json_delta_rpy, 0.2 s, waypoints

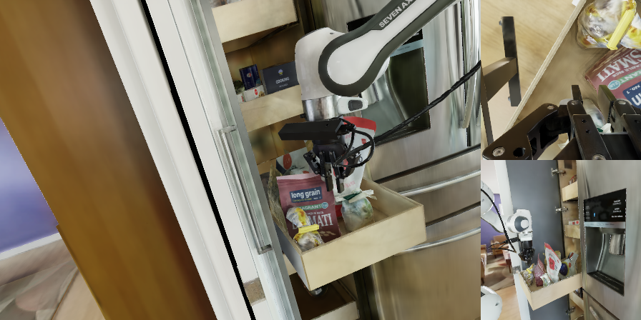R 423 155 130, 0 8 -100, 100 -1 0, 20. Camera 87 691 447, 74 -61 -29, -68 -68 -28

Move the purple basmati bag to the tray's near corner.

{"arm": {"position": {"x": 29.7, "y": 1.3, "z": 36.5}, "rotation": {"roll": 2.4, "pitch": 3.1, "yaw": -12.5}, "grip": 0.40}}
